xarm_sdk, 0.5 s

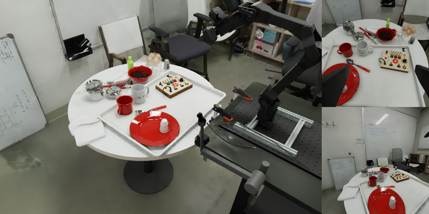R 349 5 468, 79 0 -61, 2 -100 1, 86. Camera -165 932 915, 49 -60 -63, -77 -64 1
arm.set_servo_cartesian([348.8, 5.3, 468.2, 178.9, -52.6, 1.8])
arm.set_gripper_position(850)

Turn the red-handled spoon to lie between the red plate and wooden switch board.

arm.set_servo_cartesian([384.7, 11.6, 449.6, 172.6, -47.2, 11.4])
